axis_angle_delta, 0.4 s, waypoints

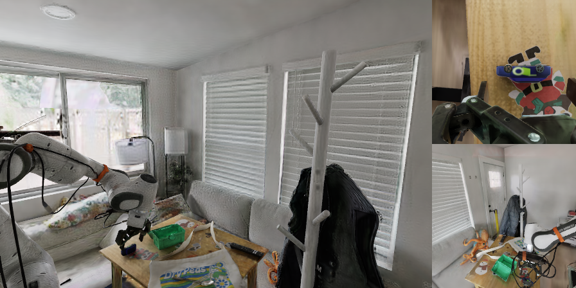R 354 187 47, -6 36 -93, 99 11 -2, 88. Camera -49 -738 623, 70 71 -13, 71 -70 2

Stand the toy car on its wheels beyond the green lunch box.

position: 0.0 -0.5 -0.7; rotation: 1.00 0.07 -0.06 32.9; gripper: 8.7
